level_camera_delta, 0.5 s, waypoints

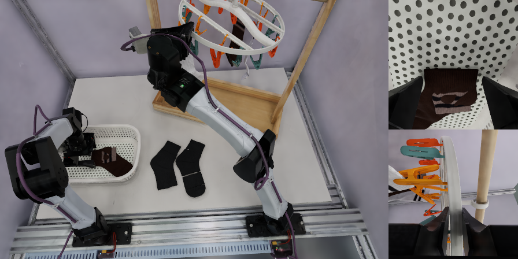R -25 405 582, 19 -9 98, 3 -100 -9, 17. L -440 863 406, -24 97 -3, -19 -1 98, 85. Camera 888, -2 85 52, 100 2 0

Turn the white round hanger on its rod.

R491519505495499494498 L502502499499500499501
